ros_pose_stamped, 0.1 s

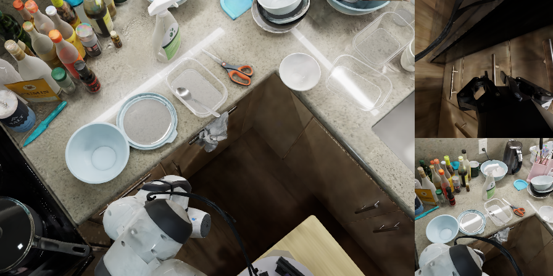R 522 92 -200, 66 50 -57, 64 3 77, 42. Camera 221 -22 1258, 22 -17 -96, -62 -78 0
pose: {position: {x: 0.5216, y: 0.0920, z: -0.2003}, orientation: {x: 0.534, y: 0.706, z: 0.447, w: 0.126}}
gripper: {position: 0.0421}

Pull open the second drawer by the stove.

pose: {position: {x: 0.5320, y: 0.0923, z: -0.2069}, orientation: {x: 0.544, y: 0.700, z: 0.445, w: 0.129}}
gripper: {position: 0.0422}
